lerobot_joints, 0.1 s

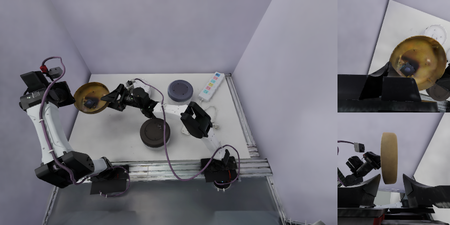R joints 55 129 98 35 -16 84, 309 277 256, 32 95 6, 13 1 -99, 71. L joints 27 76 86 -55 12 9, 311 432 285, 72 13 -68, 21 -98 4, 2. Camera -135 6 857, 51 -5 -86, -8 -100 2
{"right_j1.pos": 55.2, "right_j2.pos": 129.4, "right_j3.pos": 97.5, "right_j4.pos": 35.0, "right_j5.pos": -16.2, "right_j6.pos": 84.3, "right_grip.pos": 82, "left_j1.pos": 27.3, "left_j2.pos": 75.8, "left_j3.pos": 86.3, "left_j4.pos": -54.8, "left_j5.pos": 11.9, "left_j6.pos": 9.3, "left_grip.pos": 2}

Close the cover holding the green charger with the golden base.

{"right_j1.pos": 55.2, "right_j2.pos": 129.4, "right_j3.pos": 97.5, "right_j4.pos": 35.0, "right_j5.pos": -16.2, "right_j6.pos": 84.3, "right_grip.pos": 36, "left_j1.pos": 27.3, "left_j2.pos": 75.8, "left_j3.pos": 86.3, "left_j4.pos": -54.8, "left_j5.pos": 11.9, "left_j6.pos": 9.3, "left_grip.pos": 0}
